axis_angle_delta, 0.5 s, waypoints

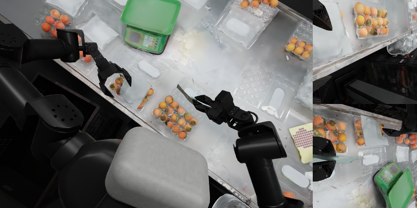R 391 7 202, 6 72 -69, 100 -8 0, 9. L 220 305 111, -21 -75 -63, -96 28 0, 92. Camera 146 31 1002, 15 12 -98, 63 -78 0

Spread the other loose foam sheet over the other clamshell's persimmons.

right position: -1.3 0.1 -2.2; rotation: 0.51 0.63 0.59 0.1; gripper: 0.0
left position: 0.0 0.0 0.0; rotation: 0.44 -0.74 0.51 0.1
